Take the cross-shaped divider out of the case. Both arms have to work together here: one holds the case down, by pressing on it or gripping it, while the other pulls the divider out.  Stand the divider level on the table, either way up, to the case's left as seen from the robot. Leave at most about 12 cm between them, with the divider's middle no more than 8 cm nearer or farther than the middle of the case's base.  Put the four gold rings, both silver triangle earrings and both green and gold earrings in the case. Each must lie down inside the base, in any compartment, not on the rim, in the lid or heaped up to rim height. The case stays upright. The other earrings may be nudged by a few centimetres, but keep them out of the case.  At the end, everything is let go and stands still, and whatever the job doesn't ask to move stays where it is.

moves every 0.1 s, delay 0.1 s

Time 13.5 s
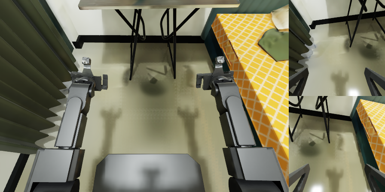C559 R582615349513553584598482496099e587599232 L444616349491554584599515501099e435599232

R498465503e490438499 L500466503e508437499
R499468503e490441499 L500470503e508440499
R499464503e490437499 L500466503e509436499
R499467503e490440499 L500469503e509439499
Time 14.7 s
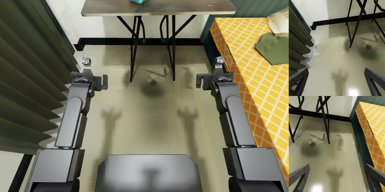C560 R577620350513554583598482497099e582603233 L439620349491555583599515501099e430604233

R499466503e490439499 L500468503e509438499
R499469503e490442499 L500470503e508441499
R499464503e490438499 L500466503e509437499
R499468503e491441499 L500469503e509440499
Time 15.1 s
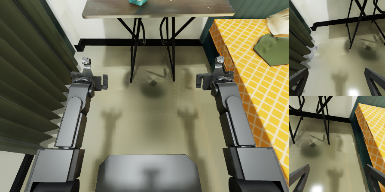C560 R577622351514553583598482496099e581605234 L439622352492554584599515500099e429606236

R499464503e490437499 L500466503e509436499
R499467503e490440499 L500469503e509439499
R498470504e490443499 L500472503e509442499
R499466503e490439499 L500468503e509438499
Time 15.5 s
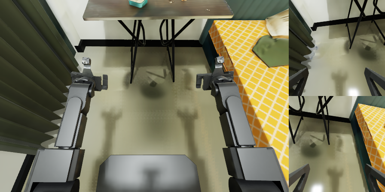C560 R579620351512553584598482497099e585604234 L441620349491554584599515501099e433604233

R499469503e490442499 L500471502e509441499
R499465503e490438499 L500466503e508437499
R499468503e491441499 L500470503e509440499
R499464503e490437499 L500466503e509436499
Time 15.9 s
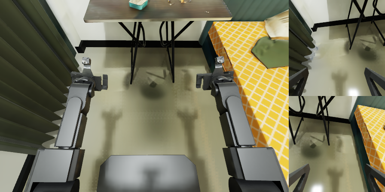C560 R581620351512553584598482497099e587603234 L443620349490554583599515501099e435604232

R499468503e490440499 L500469503e509439499
R498470504e490443499 L500472503e509442499
R499466503e490439499 L500468503e509438499
R499469503e490442499 L500471502e509441499
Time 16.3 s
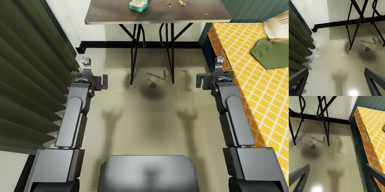C560 R578622352513553584598482496099e583605235 L440622352491554584599515500099e431606235

R499465503e490438499 L500466503e509437499
R499469503e491441499 L500469503e509440499
R499464503e490437499 L500465503e509436499
R499468503e490440499 L500469503e509439499
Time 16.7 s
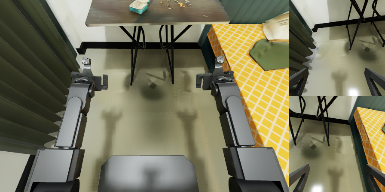C560 R580622351513554583598482496099e585605234 L442622350491555583599515501099e433605234

R499470504e490443499 L500472503e509442499
R499466503e490439499 L500468503e509438499
R499469503e491441499 L500471502e508441499
R499465503e490438499 L500466503e509437499
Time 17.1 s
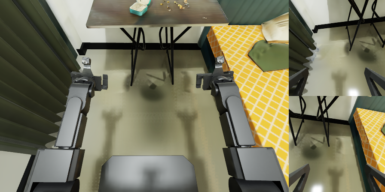C560 R577619346513553584598482497099e582602229 L439619345491554584599515501099e430603228

R499468503e490441499 L500470503e509440499
R499464503e490437499 L500465503e509436499
R499467503e491440499 L500469503e509439499
R499470504e490443499 L500472503e509442499
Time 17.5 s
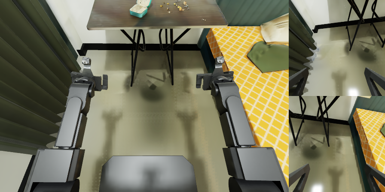C561 R575621349512554584598482497099e581604232 L437621347490555583599515502099e429605230

R499466504e490439499 L500468503e509438499
R499469503e490442499 L500471502e509441499
R499464503e491438499 L500467503e509437499
R499468503e490441499 L500470502e509440499
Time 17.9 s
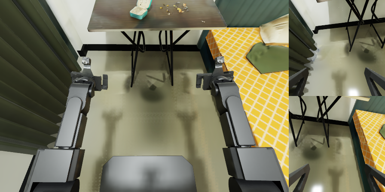C560 R576620354512553584598482497099e582603237 L438620352491554584599515501099e430604236

R499464503e490437499 L500465503e509436499
R499468503e491439499 L500469503e509439499
R499470504e490443499 L500472503e509442499
R498467503e490439499 L500468503e509438499
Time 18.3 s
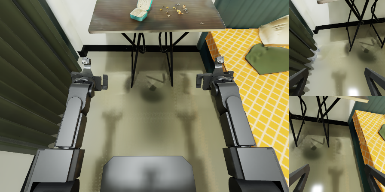C560 R575617352511553584598482499099e583600235 L437617348489554584599515503099e431601231

R499469503e490442499 L500471502e509441499
R498465503e490438499 L500467503e509437499
R499468503e490441499 L500470503e509440499
R499464503e490437499 L500466503e509436499
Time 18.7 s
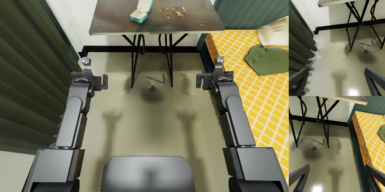C561 R578622349512553584598482497099e584605232 L439622347490554583599515502099e432606230

R499467503e490440499 L500469503e509439499
R499470504e490443499 L500472503e509442499
R499466504e490439499 L500468503e509438499
R499469503e491442499 L500471502e509441499
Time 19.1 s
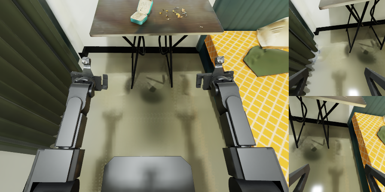C560 R576617355512553584598482497099e582601238 L438618353491554584599515501099e430601236

R499464503e490438499 L500466503e509437499
R499468503e490441499 L500469503e509440499
R499464503e490437499 L500466503e509436499
R499468503e490440499 L500469503e509439499
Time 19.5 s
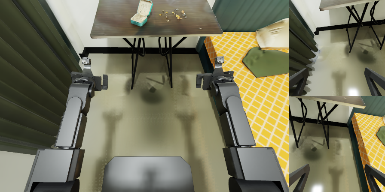C560 R575623349513554583598482497099e581606232 L437623348491554583599515501099e429607231

R499470504e490443499 L500472503e509442499
R499467503e491439499 L500468503e509438499
R499469503e491442499 L500471502e509441499
R498465503e490438499 L500466503e509437499
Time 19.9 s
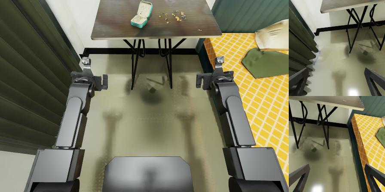C560 R580621349513553584598482496099e585604232 L442621349491554584599515500099e433605232

R498468503e490441499 L500470503e509440499
R498464503e490437499 L500466503e509436499
R499468503e490440499 L500469503e509439499
R498470504e490443499 L500472503e509442499
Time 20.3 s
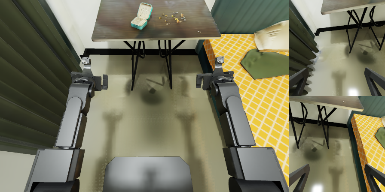C560 R577621348513553584598482497099e583604231 L439621347491554583599515501099e431604230

R499466503e490439499 L500468503e509438499
R499469503e490442499 L500471502e509441499
R499466503e490439499 L500467503e509438499
R499469503e490442499 L500471503e509441499
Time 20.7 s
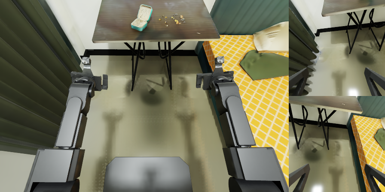C560 R576620349513553584598482496099e581603232 L438620349491554584599515500099e429604233

R499472503e490445499 L500473503e509444499
R499476503e491448499 L500476503e509447499
R499478502e491450499 L500479502e508450499
R500481501e491453499 L500481501e508453499
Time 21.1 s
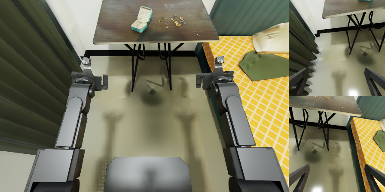C560 R572624352512552585598482497099e578607235 L434625351491553584599515501099e426608234

R500481501e492456499 L500481501e508456499
R500482501e493459499 L500482501e508459499
R499482501e493462499 L501481501e508462499
R498482501e493465499 L502482500e507465499
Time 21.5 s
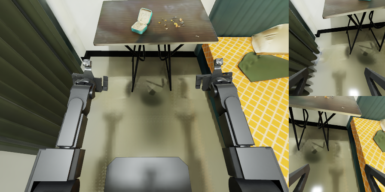C560 R577622351512552585598481498099e582602233 L438623349491554584599516501099e431603232

R498482501e493468499 L502482501e505467499
R500483500e495470499 L499483500e504470499
R502483500e497473499 L500484500e503473499
R503483500e498475499 L501483500e503475499
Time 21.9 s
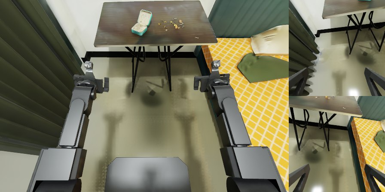C560 R578628349511552585598481498099e583606231 L440629347491554584599515501099e434606229

R501483499e498478499 L501484499e501478499
R499483500e499481499 L500484500e501481499
R499485500e499484500 L500486500e500484499
R499488500e499487499 L500489500e500487499
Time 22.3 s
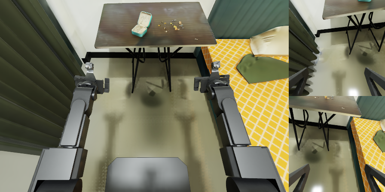C560 R579629351512552584598481497099e583606233 L441630350491554584599515501099e434607233

R499491500e499490499 L500492500e500490499
R499494500 L500495500
R499496501 L500497500
hold
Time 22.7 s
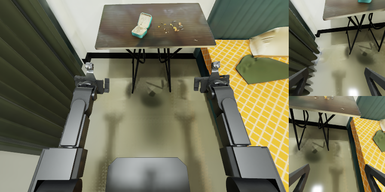C561 R576634351513553584598481497099e580611233 L438635350491554583599515500099e431611233

hold
R499498500
R499498501
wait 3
B505500500
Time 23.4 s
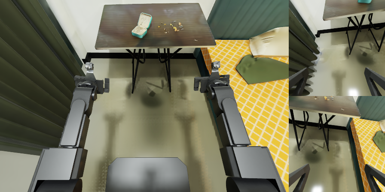C561 R576634351513552584598481497099e580611233 L438634350492554584599515500099e431611233

B510500500
B515501500
B519501500
B521501501
B521501501
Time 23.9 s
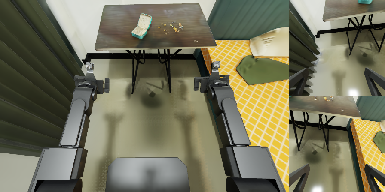C560 R579629352513552584598481497099e583606234 L441629351491554584599515500099e434606234

B521501501
B521501500
B521501500
B521501500
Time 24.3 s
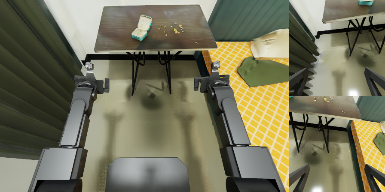C560 R580630353512552585598481497099e584607235 L442631352491554584599515500099e435608234

B521501501
B521501501
B521501500
B521501500
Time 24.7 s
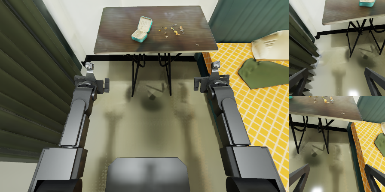C561 R578629349513552584598481496099e581606231 L441630350492554584599515499099e433607232

B521502501
B521502501
B520502500
B520501501
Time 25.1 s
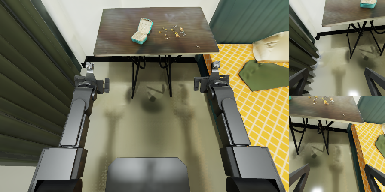C560 R575630352513552584598481497099e579607234 L438630352491554584599515500099e430607234

B520501501
B521501500
B521501500
B521501501
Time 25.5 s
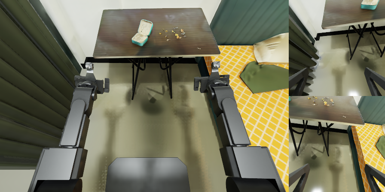C560 R574628354512552585598481498099e578605236 L436629353491554584599515501099e429606235

B521501501
B521501501
B521502500
B521502500
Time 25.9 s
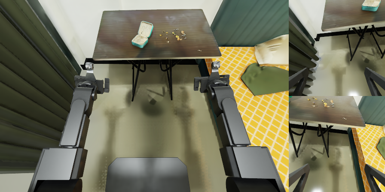C560 R575628356512552585598481498099e579605238 L437629354491554584599515501099e431606237

B521502501
B521501501
B521501500
B521501500
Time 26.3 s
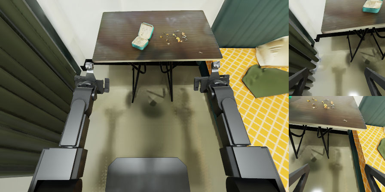C561 R576630350513552584598481496099e579607232 L438630350492554584599515500099e430607232

B521501501
B521501501
B520501500
B520501500
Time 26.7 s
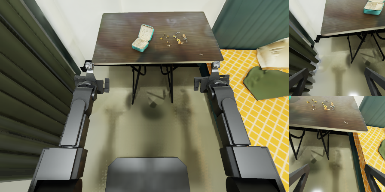C560 R577628350513552584598481497099e581605232 L440629350492554584599515500099e432606232

B520501501
B521502501
B521502500
B521502500
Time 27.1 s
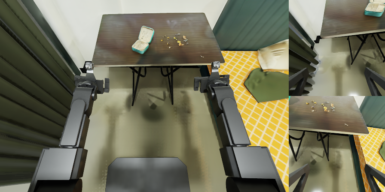C560 R577628351512552585598481497099e581605233 L439629350491554584599515501099e432606232

B521501501
B521501501
B521501501
B521501500
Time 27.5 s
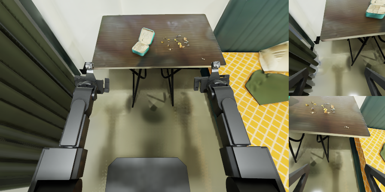C561 R581631351512552584598481497099e585608233 L443631350491554584599515500099e436608233

B521501500
B521501501
B521501501
B521502501
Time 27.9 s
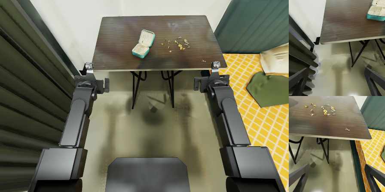C560 R577627351513552584598481496099e580604233 L439628352492554584599515500099e431605234

B521502501
B521502500
B521501500
B521501501
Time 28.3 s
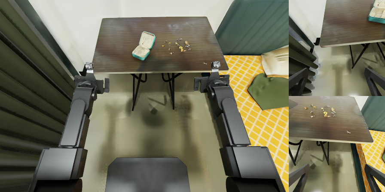C560 R580627350512552585598481497099e584604233 L443628349491554584599515501099e436605232

B521501501
B520501500
B520501501
B520501501
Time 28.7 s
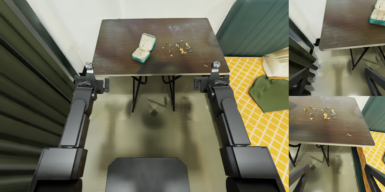C560 R576622353512552585598481498099e581599235 L438623352491554584599515501099e432600234

B521501500
B521502500
B521502501
B521502501
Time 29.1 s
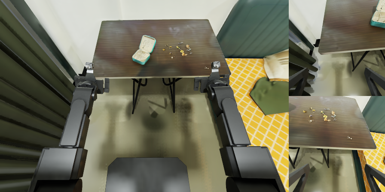C561 R585629350512552585598481498099e590606232 L447630348491554584599515501099e441607230

B521501501
B521501501
B521501500
B521501500
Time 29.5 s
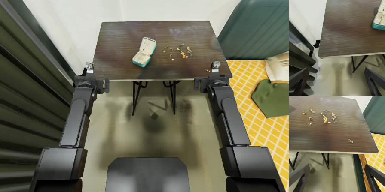C560 R578628352513552584598481496099e581605234 L441629353492554584599515499099e432606236

B521501500
B521501501
B521501501
B521501501
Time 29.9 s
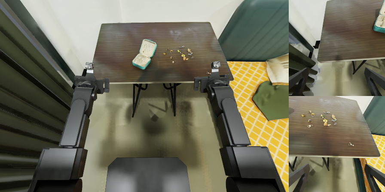C560 R578631352513552584598481497099e581608234 L440632352492554584599515500099e432609234

B521502501
B521502500
B520502500
B520501500
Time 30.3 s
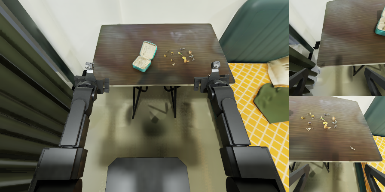C560 R578628350513552584598481497099e581605232 L440629350491554584599515500099e433606232

B520501501
B521501501
B521501501
B521501500
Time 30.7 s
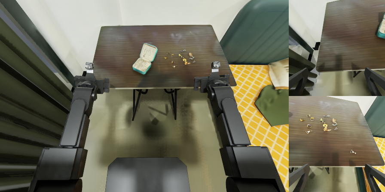C560 R576625352513552584598481497099e580602234 L438625351492554584599515500099e431602234

B521501500
B521501501
B521502501
B521502500
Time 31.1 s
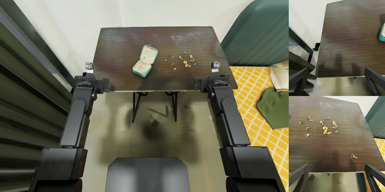C560 R577628351512552585598481498099e581605233 L439629349491554584599515501099e433606232

B521502500
B521501501
B521501501
B521501501
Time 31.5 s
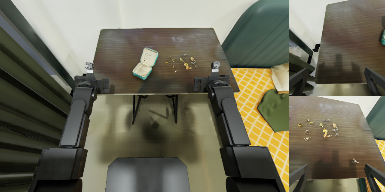C560 R577629352512552585598481497099e581606234 L439630351491554584599515501099e432607233

B521501500
B521501500
B521501501
B521501501
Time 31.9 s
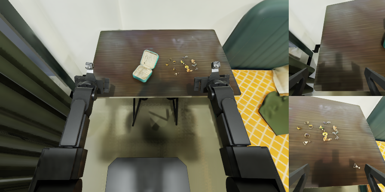C559 R574629356511552585598481498099e580606238 L436630353490554584599515502099e431607235

B520502501
B520502501
B520502500
B521501500
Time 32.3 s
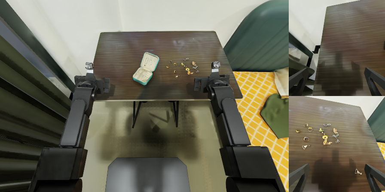C560 R578628353512552585598481498099e583605235 L440629351491554584599515501099e434606234

B521501500
B521501501
B521501501
B521501501
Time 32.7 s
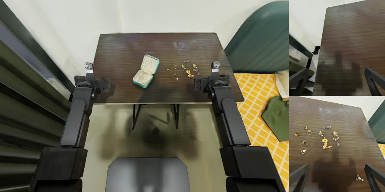C560 R572630352512552585598481497099e577607234 L435631351491554584599515501099e428608233

B521501501
B521501501
B521501500
B521501500
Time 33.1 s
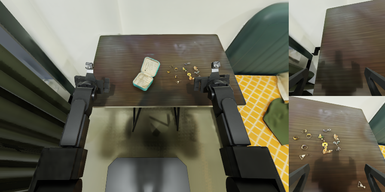C560 R579627349513552584598481497099e582604231 L441628348491554584599515500099e434605231

B521502500
B521502501
B521502501
B521501500
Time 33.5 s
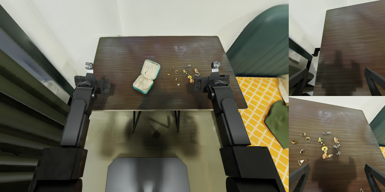C561 R576631350512552585598481498099e581608232 L438631348491554584599515501099e432608230

B520501500
B520501501
B520501501
B521501501
